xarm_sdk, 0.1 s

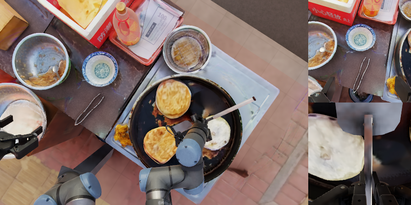R 543 -263 102, 35 -29 -89, 63 78 -1, 12. L 375 309 427, 47 -2 -88, 0 -100 2, 88. Camera 557 -31 953, -1 2 -100, 33 -94 -2
right.set_servo_cartesian([543.2, -263.0, 101.8, -179.3, 27.2, 141.6])
right.set_gripper_position(118)
left.set_servo_cartesian([375.3, 308.5, 426.5, 178.9, -28.4, 0.3])
left.set_gripper_position(850)

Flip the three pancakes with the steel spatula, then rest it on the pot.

right.set_servo_cartesian([531.3, -252.3, 96.8, -179.2, 25.1, 141.7])
right.set_gripper_position(0)
